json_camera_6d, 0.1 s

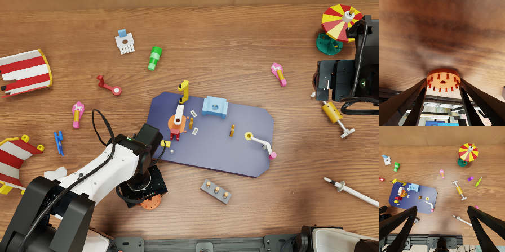R 284 -86 600, -1 -16 99, 100 -1 1, 92. L -106 191 855, 12 58 80, 92 -37 13, 57. Camera 886, 0 -33 -94
{"right": {"position": [0.284, -0.086, 0.600], "rotation": [-0.011, -0.987, -0.159, 1.000, -0.013, 0.008], "gripper": 0.092}, "left": {"position": [-0.106, 0.191, 0.855], "rotation": [-0.379, -0.721, 0.580, 0.918, -0.374, 0.135], "gripper": 0.057}}

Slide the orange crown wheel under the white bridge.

{"right": {"position": [0.284, -0.086, 0.600], "rotation": [-0.011, -0.987, -0.158, 1.000, -0.013, 0.008], "gripper": 0.092}, "left": {"position": [-0.108, 0.190, 0.854], "rotation": [-0.379, -0.721, 0.581, 0.918, -0.374, 0.135], "gripper": 0.017}}
